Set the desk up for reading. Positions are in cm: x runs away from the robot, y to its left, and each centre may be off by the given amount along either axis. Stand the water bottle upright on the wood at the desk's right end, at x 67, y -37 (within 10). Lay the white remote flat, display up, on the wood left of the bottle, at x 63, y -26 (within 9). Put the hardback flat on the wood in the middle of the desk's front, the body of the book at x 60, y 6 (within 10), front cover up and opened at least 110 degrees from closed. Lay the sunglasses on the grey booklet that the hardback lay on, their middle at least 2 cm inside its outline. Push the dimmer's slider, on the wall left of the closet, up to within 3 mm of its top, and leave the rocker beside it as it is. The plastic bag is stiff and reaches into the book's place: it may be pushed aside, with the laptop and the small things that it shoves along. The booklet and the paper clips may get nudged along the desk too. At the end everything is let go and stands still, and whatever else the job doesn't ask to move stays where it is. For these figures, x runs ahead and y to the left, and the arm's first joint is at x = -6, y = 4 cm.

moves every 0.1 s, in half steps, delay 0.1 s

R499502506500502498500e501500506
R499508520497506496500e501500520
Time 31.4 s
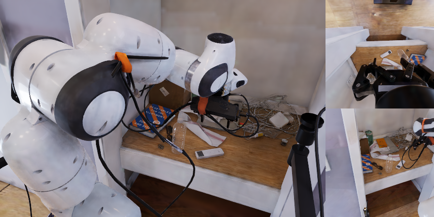C534 R548645436510598519408501540088e463550340

R494518545495510491500e504500540
R490532572492516485500e507500564
R482548600492520483500e516502585
R469564622496522484500e526508599
R455576638500524488500e537512604
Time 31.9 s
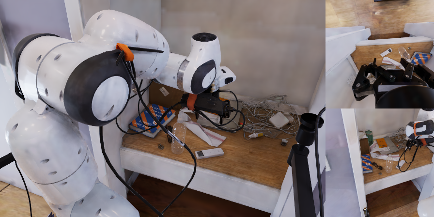C534 R543650449518597515412509547088e464550348

R440582646507522493500e546518601
R424578646512522498500e553522590
R417568639517520506500e555524577
R417554625518518510500e553522561
R429536601518514510500e547520546
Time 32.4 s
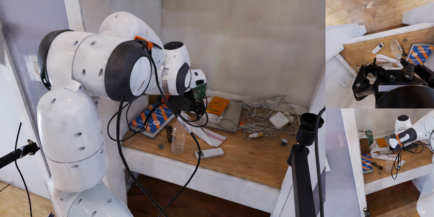C534 R525665475521596519418506557088e470552362

R455520571513512508500e538514529
R483508539509508505500e526510514
R501502518504506501500
R509498507
R508498503
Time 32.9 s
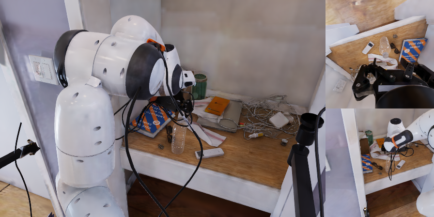C534 R519667483518596524421500561088e475555367

R506498503
R504498501
R504498501
hold
hold
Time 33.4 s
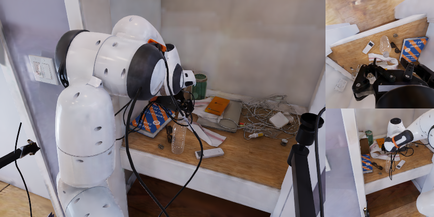C534 R520667484519595524421500562088e475555367

hold
hold
hold
R507524507500500500466
R518548512500500500466
R516560512500500500468
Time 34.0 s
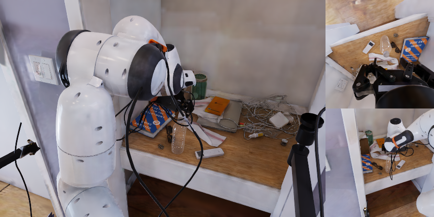C534 R520668484519595524421501562076e477555368

R513564508500500502478
R507546507500500502487
R501524506
R499506506
R499498504
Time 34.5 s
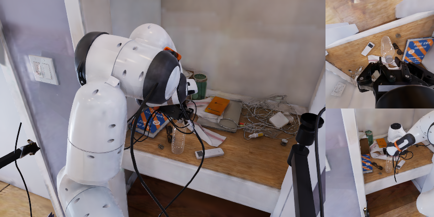C534 R522677485518595524421499562053e482558371

R498496502500500498460
R498498500500500498460
R500500498500500498460
R502498498500500500460
R502498498500500500467
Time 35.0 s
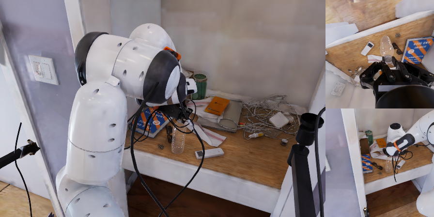C534 R522677486518595524421500561029e482558372

R501498496500500500471
R500498498500500500471
R500498498500500500471
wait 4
R499472496
R501446496
R517426494
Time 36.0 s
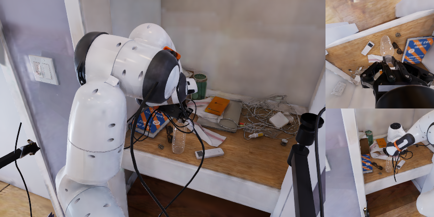C534 R522675486519595525422499562028e481558371

R533418487
R540438480494498499490
R542462480494498501490
R526486482494498503490
R512500486492496503490
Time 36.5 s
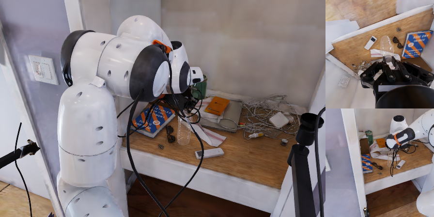C534 R529663485521594527422499563028e477555367

R503506490492496503490
R497506492492496503490
R497504494494498503490
R497504494494498503490
R499504496494498503490
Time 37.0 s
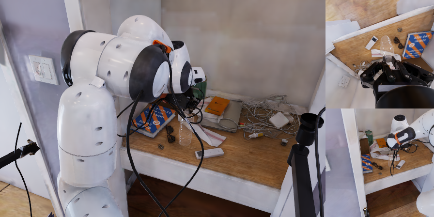C534 R529663484520595525421500562028e477555367

hold
hold
R501502504
R501504504
R501504504
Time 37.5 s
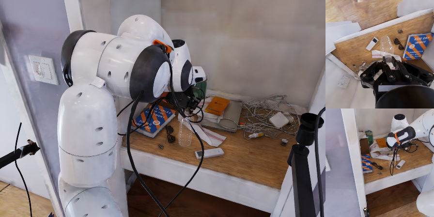C534 R529663484519595524421501561028e477555367

R500504502
hold
hold
hold
hold
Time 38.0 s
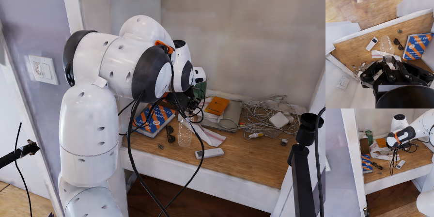C534 R529664484519595524421500561028e479556367

R528498496502504500490
R555498490502506500490
R604500481502512500490
R640502476500516500490
R664504473500518500490
R674508476500518500490
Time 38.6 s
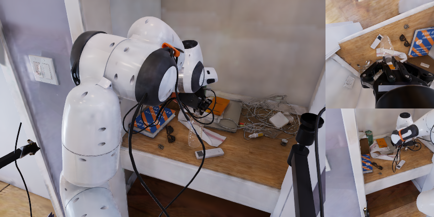C534 R547663480521595523426500567028e484557367

R677508477500518500490
R677510479498518500490
R677508479498518500490
R679508481498520498490
R681510481498520498490
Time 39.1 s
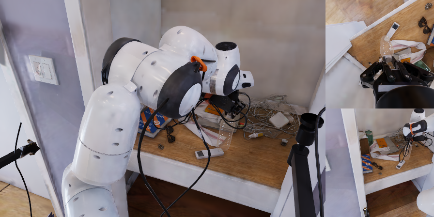C534 R579662473522595521436498577028e497564369

R681510481496520499490
R683512480496518499490
R685512482498518498490
R678524485498518498490
R672536486498518498490
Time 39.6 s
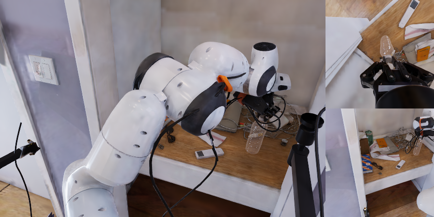C534 R611662467524595518446498584028e511576373

R630562494495512497490
R593584501495508497490
R554586509495504497490
R528574512495502497490
R516544512495500495490
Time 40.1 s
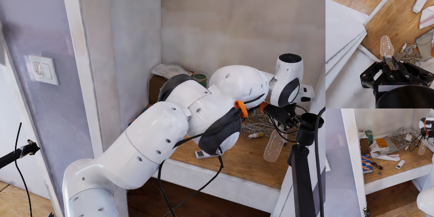C534 R627674465523596517451496587028e521590376

R512520510495500493490
R511506509495500491490
R511504505495500491490
R510506503495500491526
R508510501495500493526
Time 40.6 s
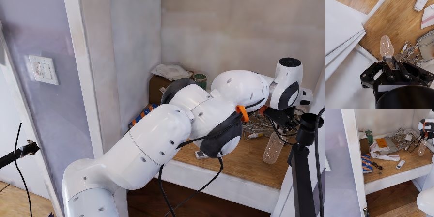C534 R628676466524596516451498587032e522593378

R506508503497502494526
R505506505499502496519
R505504503499504496510
R504502501
hold
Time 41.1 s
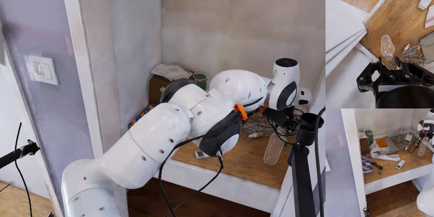C534 R628677466527595514451500587054e522594379

hold
hold
hold
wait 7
R498474500
R498446500
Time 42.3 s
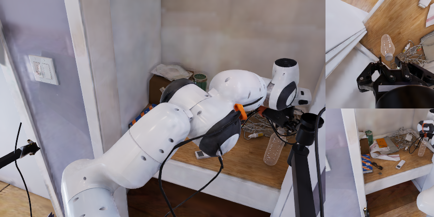C534 R629676466527595515452500588054e522593379

R482422503
R460406502
R412428504497498505500
R370456506497498506500
R331502506493502509500
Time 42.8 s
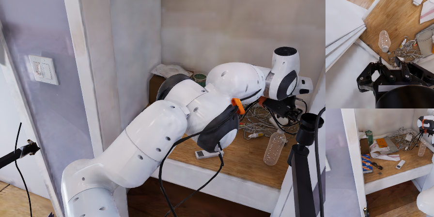C534 R625664470529594517451499587054e518588379

R313532504493506509500
R314562498493512511508
R323582493491516511508
R339600486492522513506
R355608486490526516500
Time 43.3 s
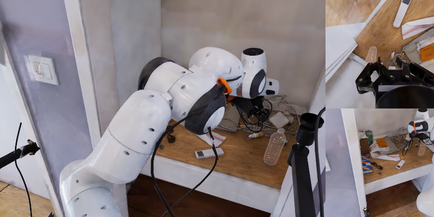C534 R592678476521597512459498591062e509578380

R365614487490528516500
R374616492492528515500
R379616499494528513500
R379618505494526513500
R392602507495520511500
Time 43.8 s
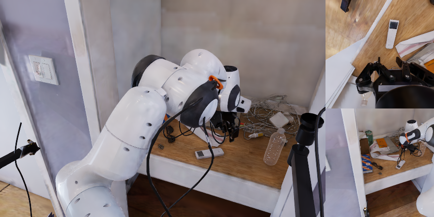C534 R570699477513599504475499597062e506579384

R404584507497512506500
R430556504498506502500
R450536501
R471516496
R485504494
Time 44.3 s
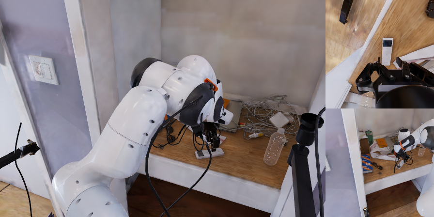C534 R557711479509600502480500598062e506582389

R491498493
R493496493
R493496493
R493496493
R493494493
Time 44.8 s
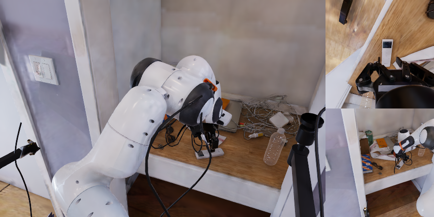C534 R556712479510600502480500598062e505582389

R495492495
R497492494
R499492496
R500496498
hold
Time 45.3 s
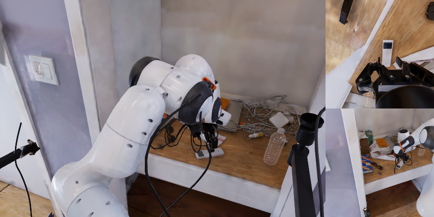C534 R556711478510599502480500598062e505582389

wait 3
R503530504
R505558505
R507572509
R508578513
R508558515
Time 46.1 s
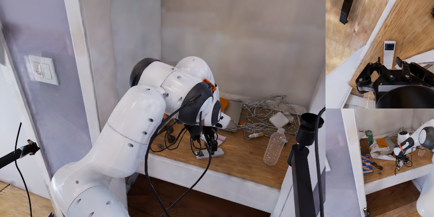C534 R555717477510599501480501598062e505583390

R511536519
R511518519
R511510519
R510508517502500500460
R508510517502500500460
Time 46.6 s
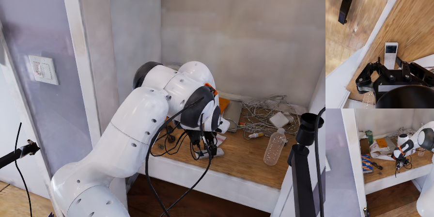C534 R556720477510599502480500598054e507586392

R508510513500502500460
R505510509500500500460
R503508506500500500460
R500508500498500502460
R498508498498500502460
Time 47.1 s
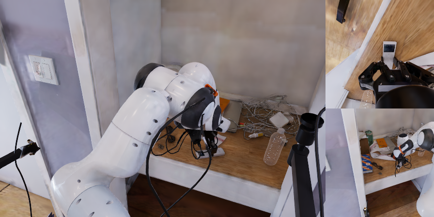C534 R557721479511599503480499598041e507587392

R497508496
R495508495
R495508495
R495508495
R495482495
R493456493
R507434489
R520414485
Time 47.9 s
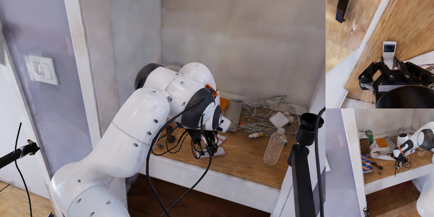C534 R558720480511599503480499598041e507587392

R527418478
R529432474
R515454476497498506490
R499470480497498506490
R488478484497498506490
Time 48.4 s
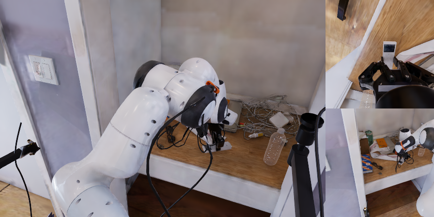C534 R565711479513599503482500598041e507584390

R484480486497496508490
R484480486497496506490
R484480486499496506490
R488480488499498506490
R492482487
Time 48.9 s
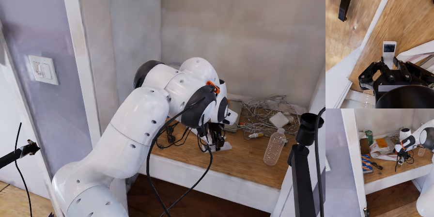C534 R564710479511599502481500598041e507584389

R494488487
R495496491
R495502495
R496504499
hold
